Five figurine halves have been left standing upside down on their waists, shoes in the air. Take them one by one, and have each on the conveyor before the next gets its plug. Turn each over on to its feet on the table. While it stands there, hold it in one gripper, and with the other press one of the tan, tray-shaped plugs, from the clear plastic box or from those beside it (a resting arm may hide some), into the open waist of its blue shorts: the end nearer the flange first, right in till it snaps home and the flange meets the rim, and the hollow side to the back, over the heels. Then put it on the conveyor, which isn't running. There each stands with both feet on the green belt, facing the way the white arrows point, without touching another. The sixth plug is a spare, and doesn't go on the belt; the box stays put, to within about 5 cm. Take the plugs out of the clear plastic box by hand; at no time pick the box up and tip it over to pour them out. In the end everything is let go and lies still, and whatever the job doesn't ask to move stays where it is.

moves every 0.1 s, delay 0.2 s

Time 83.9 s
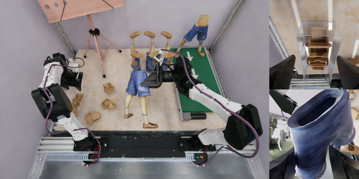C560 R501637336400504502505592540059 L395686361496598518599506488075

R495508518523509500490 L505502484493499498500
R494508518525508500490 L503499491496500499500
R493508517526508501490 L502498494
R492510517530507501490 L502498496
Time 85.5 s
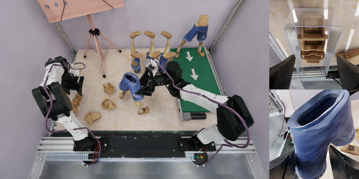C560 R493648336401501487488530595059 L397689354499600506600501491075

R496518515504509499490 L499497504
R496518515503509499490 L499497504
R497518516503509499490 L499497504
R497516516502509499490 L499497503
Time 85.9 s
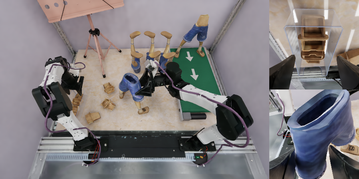C560 R493648335401501487488528595059 L396689355499600506600502490075

R497511514501508499490 L500497502
R498504512502507500490 L500498501
R499498508502505500490 L500498500
R500497504 L500498500
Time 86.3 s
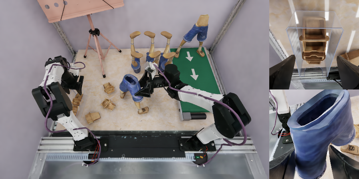C560 R492653338400503492493528596059 L396688355498600507599502490075

R500498501
R500498499 L501498500
R501498498 L501498500
R501498498
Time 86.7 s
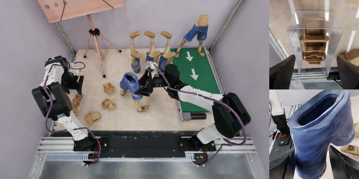C560 R492653340400503496497525597059 L396688356498600508599502490075

R501498498
R501498498
R500498498
R500498498
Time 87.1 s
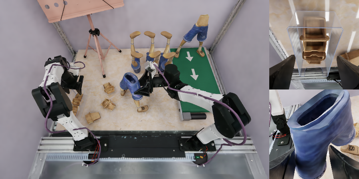C560 R492653340400503496497525597059 L396688356498600508599503490075

R500497498
R500497498
R500496498
R500496498
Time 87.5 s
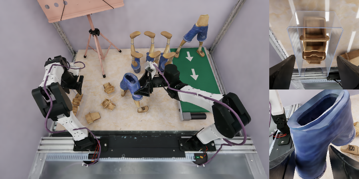C560 R492654340400504496497527596059 L396688356498600508599503490075

R500496499
R500496499
R500497500
R500497500
hold
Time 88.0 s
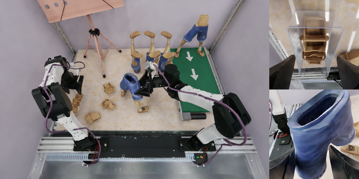C560 R492654339400504495496526596059 L396688356498600508599503490075

hold
R499500502501500501490 L498505504502500500483
R499501502502500502490 L497509508504501501483
R499509503 L497519508504501501488
R499517503 L499527506502502500500
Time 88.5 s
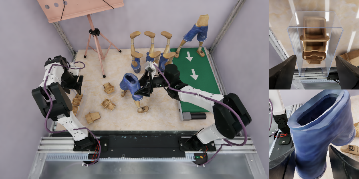C560 R492653339400503495496526596059 L396688356498600509599503490065

R499526503500500500490 L501535501
R500538502496501498490 L501537499
R500539502494501496490 L502539498
R501535501494501496490 L503540495497502498500
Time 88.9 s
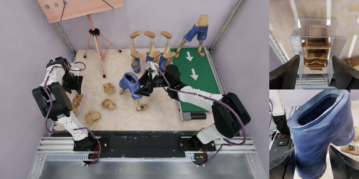C560 R492652339400500494495521598059 L395691358497599512599505490059

R501525502496501497490 L503536494495502498500
R501520502497501498490 L504532493494502497500
R501519502497501498490 L503526493495502498500
R501519502497501498490 L503522492495501498500
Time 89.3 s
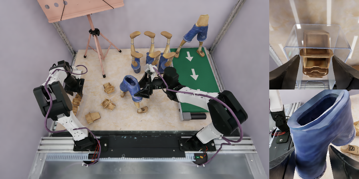C560 R492658339400502494495525597059 L395698357497599512599505490059

R501520502497501498490 L503519492496501498500
R501520502497501498490 L503517493496501498500
R501518501497501498490 L503517493496501498500
R501511501 L504517492495501498500
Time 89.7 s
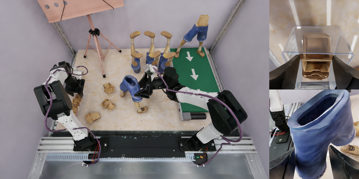C560 R491659339400503494495525597059 L395700357497599512599504490059

R501502502 L503516493496501498500
R501502502 L502511495497501498500
R501502502 L501505498
hold
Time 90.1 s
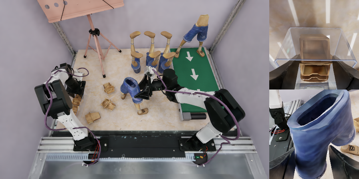C560 R492662339400504494495527596059 L396703356498600509599503489059

hold
hold
hold
hold
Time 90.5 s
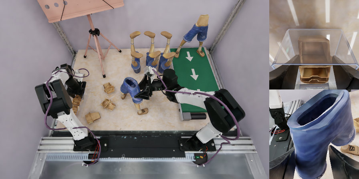C560 R492662339400503494495527596059 L396705356499600508599502488059

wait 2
L501499500500500500460
L500499500500500500460
L500499500500500500460
L499499500500500500460
L500499500500500500460
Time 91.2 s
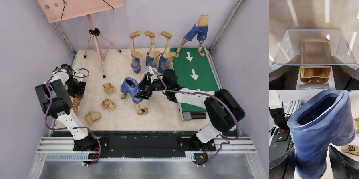C560 R492662339400503494495527596059 L396705356499600509599502488055

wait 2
L501495495498500500490
L503490490496500499490
L503480487495500499490
L503470486496500499490
L501459490
L498452493
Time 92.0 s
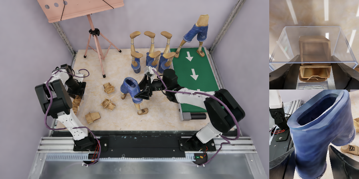C560 R492662339400503494495527596059 L397704354501600505599500488055

L497449502506500503490
L497451507509500504490
L506456517515500504490
L514459526520501505490
